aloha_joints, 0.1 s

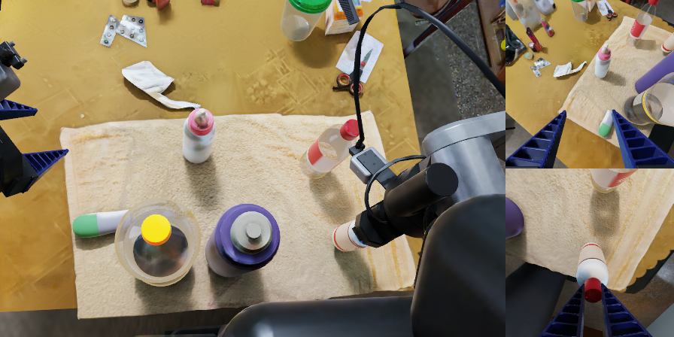R joints -84 -60 71 -141 -88 87 -15, 197 -131 162, 1 0 -100, 46 -89 0, 23. L joints 23 75 56 -116 118 84 129, 298 344 329, 41 -54 -73, -80 -61 0, 63. Camera 104 190 860, 27 -17 -95, -4 -99 16
[0.410, 1.307, 0.982, -2.024, 2.052, 1.472, 2.247, 0.60, -1.463, -1.045, 1.234, -2.469, -1.527, 1.518, -0.269, 0.22]

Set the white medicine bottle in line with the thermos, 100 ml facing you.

[0.410, 1.307, 0.982, -2.024, 2.052, 1.472, 2.247, 0.61, -1.404, -1.116, 1.241, -2.529, -1.483, 1.484, -0.076, 0.00]
